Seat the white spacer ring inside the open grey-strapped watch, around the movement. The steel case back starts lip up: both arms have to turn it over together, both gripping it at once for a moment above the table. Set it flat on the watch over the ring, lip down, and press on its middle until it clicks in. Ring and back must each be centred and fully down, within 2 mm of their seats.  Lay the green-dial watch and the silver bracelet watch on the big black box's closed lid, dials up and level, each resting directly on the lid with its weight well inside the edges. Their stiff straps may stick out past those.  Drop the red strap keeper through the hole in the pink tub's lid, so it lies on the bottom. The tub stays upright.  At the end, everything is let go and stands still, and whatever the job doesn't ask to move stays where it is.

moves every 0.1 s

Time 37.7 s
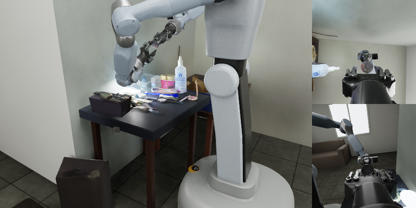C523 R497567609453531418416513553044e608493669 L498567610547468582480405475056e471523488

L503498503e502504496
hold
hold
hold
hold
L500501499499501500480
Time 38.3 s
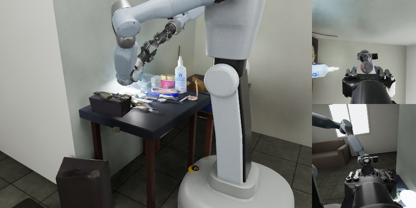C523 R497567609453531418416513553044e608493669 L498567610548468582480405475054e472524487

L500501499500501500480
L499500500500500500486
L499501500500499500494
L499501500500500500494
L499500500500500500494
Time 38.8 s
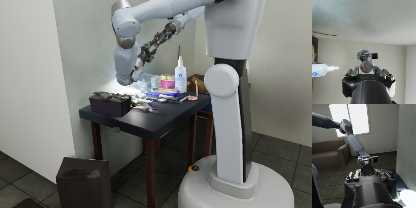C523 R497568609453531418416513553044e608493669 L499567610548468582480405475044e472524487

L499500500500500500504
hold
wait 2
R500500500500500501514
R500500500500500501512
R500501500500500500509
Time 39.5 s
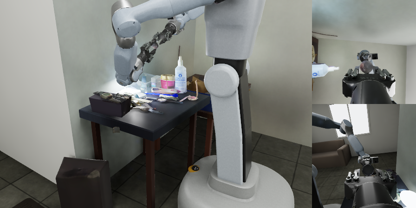C523 R497567609452530417416513553054e608493669 L498567610548468582480405475044e472524487

hold
hold
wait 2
R504498506 L497505492499500500500
R507496512 L492510484498500500500
R510490522 L494517487489496500500
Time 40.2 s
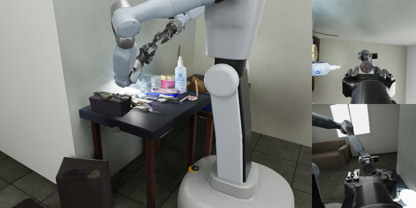C523 R500566612453530417416513552055e610492669 L496570607547472584480404479044e471523484

R511485527 L500522495481493501500
R513478532 L509518498479494501500
R515474533 L512517500478494500500
R514473533 L512518501477494500500e502484471
R513474531e522502497 L512518500478494501500e505491472
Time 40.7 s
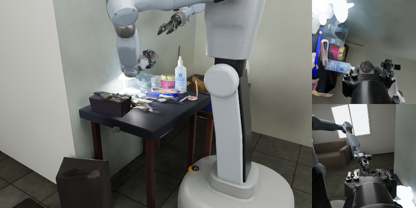C523 R508555626453530417416513552055e620490668 L498584606535511593484403518044e471513471

R511478527e518503497 L510516501479493501500
R510483523 L512518502478493500500
R507490515 L512517502478494501500e517530472
R503492511 L511518501478493500500
R502496505 L509518501479492500500
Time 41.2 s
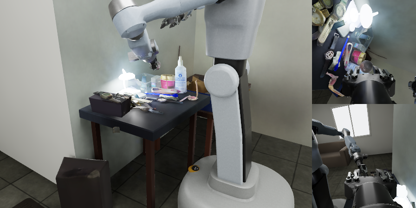C523 R511549633453530417416513552055e625490667 L500595606523547585482416552044e476520460

R500497503 L510517502479493500500
R500499502 L512519503479493500500
L510518504479493500500e501527533
L510520503478493501500
L507520503478493501500
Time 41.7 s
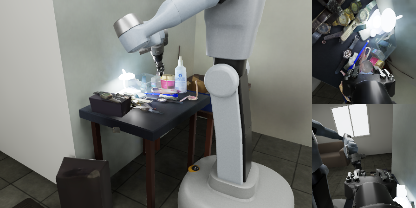C523 R511548634453530417416513553055e625490667 L505608606510581558473446580044e478535475

L506521503478493501500e501518553
L503522501477493502500e507522555
L507523502477492501500
L504522503477492501500
L500521502477492502500e513505560
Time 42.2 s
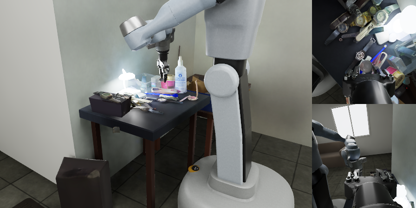C523 R511548634453530417416513553055e626490667 L509618606504597524465479591044e479539502

L498521500477492502500e518506559
L503532500484494500500
L498541501491496501500
L498538497496498501500
L500527498e515520499
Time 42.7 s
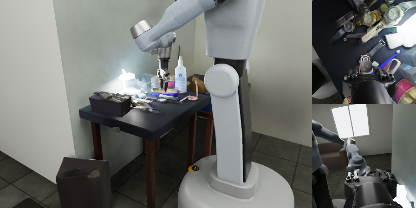C523 R511548634452530417416513553056e626490667 L509634606500600501458499591044e488544520

L500513499e510514498
L503505500
L501499502
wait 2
L497508498
L493516495
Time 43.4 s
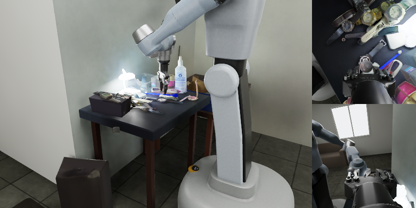C523 R511548634452530417416513553056e626490667 L508638606500600501458499591044e490548519

L492520492
L492519492
L496514495
L499511497
L501506500e506507499
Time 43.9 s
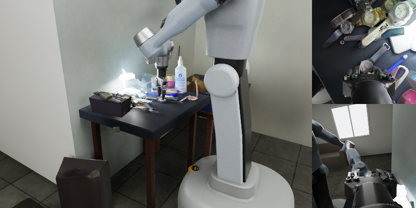C523 R511548634452530417416513553056e626490667 L506645604500600501458499591044e492550517

L502503501e506506501
L503502502
L501502501
hold
hold
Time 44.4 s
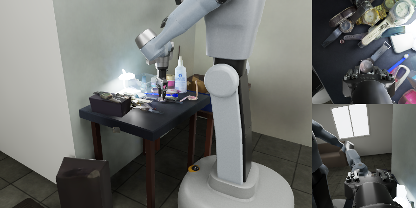C523 R511548634452530417416513553056e626490667 L507646604500600501458500591044e493552517

hold
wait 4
L500500500500500500514
L500500500500500500506
hold
hold
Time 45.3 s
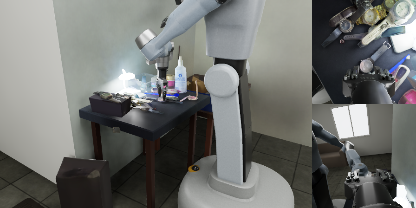C523 R511548634452530417416513553056e626490667 L507646604500600501458500591050e493552517

hold
hold
hold
L500494499
L499488499
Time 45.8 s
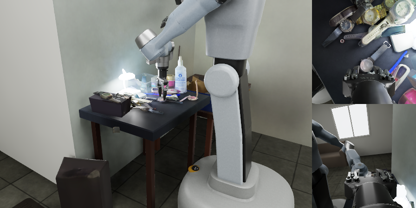C523 R511548634452530417416513553056e626490667 L507645604500600501458500591050e493552517

L498486500
L497488499
L499494498
L499497499
hold
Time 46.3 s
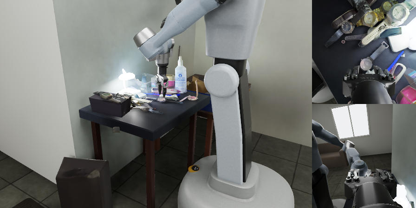C523 R511548634452530417416513553056e626490667 L507641604500600501458499591050e492550517

hold
L499502499500499500460
L499504499500499500460
L499505499500500500461
L499506498500500499479
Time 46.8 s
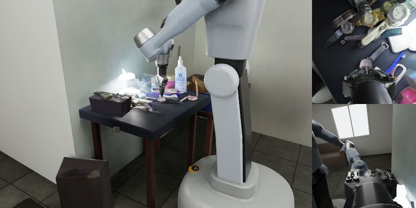C523 R511548634452530417416513553056e626490667 L506642604500600501458499591007e492551516

L500506499500500499493
L499506498
L499506499
L500507499
L501507499
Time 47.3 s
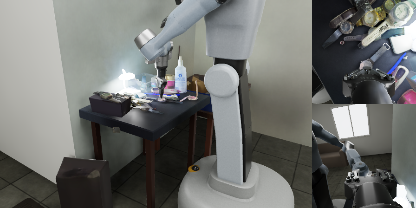C523 R511548634452530417416513553056e626490667 L506645604501600501457499590000e493552516

L501507500
L501506499
L501504499
hold
hold
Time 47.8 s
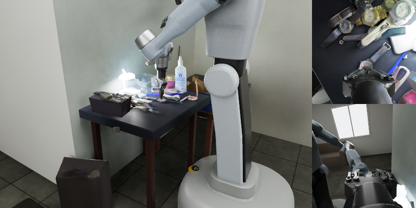C523 R511548634452530417416513553056e626490667 L506646604501600501457499590000e493552516

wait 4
L501502499
L501502499
L501502499
L501502499
L501502499
L501502499
L501502499
L501502499
L501502499
L501502499
L501502499
L501502499
L501502499
L501502499
L501489499499500500540
L501475499499500500540
L506458504500500501540
L510449508501500501533
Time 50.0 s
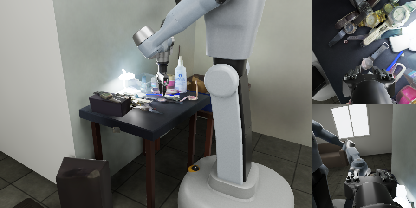C523 R511548634452530417416513553056e626490667 L507638603501600499457501590039e491549517

L511457509502501500521
L508470508501501500511
L504485503
L501493502
hold
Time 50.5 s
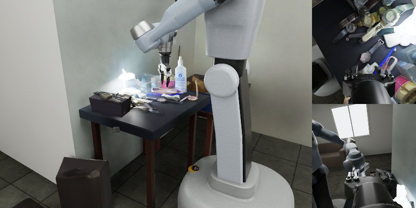C523 R511548634452530417416513553056e626490667 L511626606501600500458500591059e488544519

hold
hold
hold
hold
hold
hold
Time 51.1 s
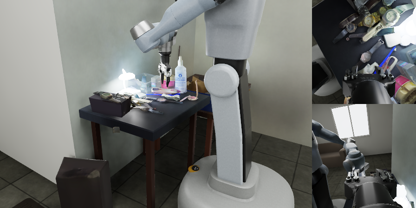C523 R511548634452530417416513553056e626490667 L511626606501600500458500591059e488544519

hold
hold
hold
hold
hold
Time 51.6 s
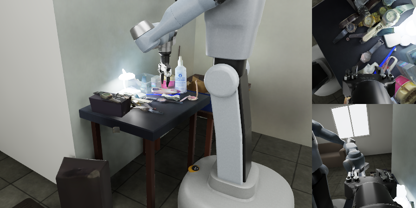C523 R511548634452530417416513553056e626490667 L511626606501600500458500591059e488544519

hold
hold
hold
hold
hold
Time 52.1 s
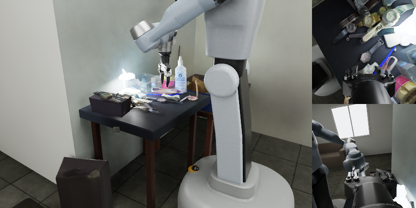C523 R511548634452530417416513553056e626490667 L511626606501600500458500591059e488544519

done
